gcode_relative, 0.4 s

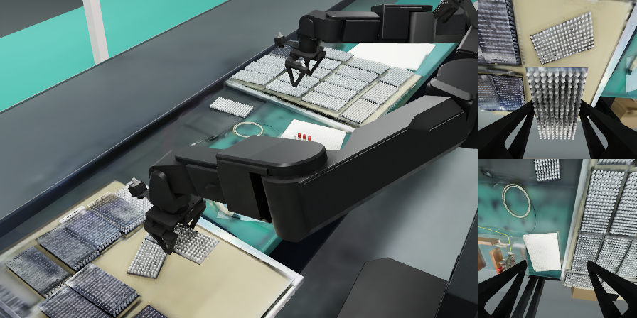R 489 -257 151, 6 8 -99, -2 -100 -8, 98. L 430 464 145, -1 1 -100, -2 -100 -1, 67. Camera -34 1019 892, 40 -69 -61, -86 -50 0

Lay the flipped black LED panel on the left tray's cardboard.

T1 G91 G1 X-8.8 Y-34.2 Z-10.0 A-0.1 B9.5 C-1.8 S100.0
T2 G91 G1 X-29.8 Y39.0 Z-8.6 A-0.4 B-0.1 C-4.2 S56.0
